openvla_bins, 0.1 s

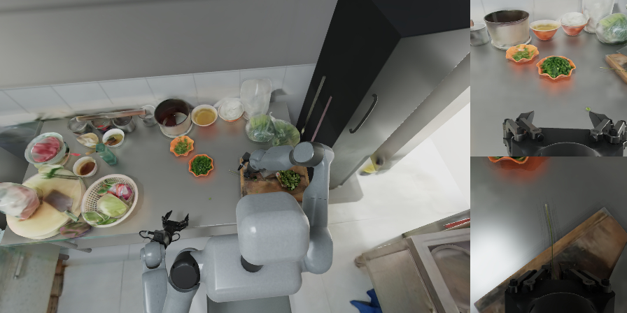R 66 117 1497, -19 35 92, 57 -73 39, 14. L -284 290 1264, 18 -43 89, 98 15 -13, 89. Camera 1430, -2 -48 -87

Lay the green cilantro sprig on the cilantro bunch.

128 128 128 128 128 128 40 128 128 128 128 128 128 255
